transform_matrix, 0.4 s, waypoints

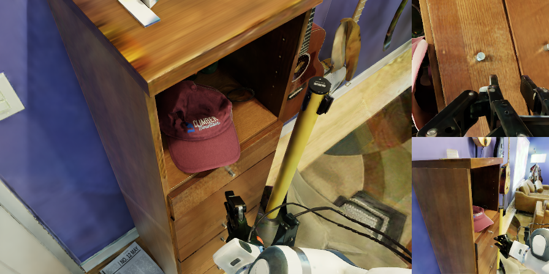R 519 33 -84, 89 -32 -32, -27 19 -94, 28. Camera 220 293 764, 48 -30 -83, -53 -85 1
matrix: -0.362 -0.272 0.891 0.519 -0.928 0.191 -0.319 0.033 -0.083 -0.943 -0.322 -0.084; gripper: 0.028

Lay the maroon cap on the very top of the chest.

matrix: -0.253 0.032 0.967 0.525 -0.964 0.081 -0.254 0.046 -0.087 -0.996 0.010 0.029
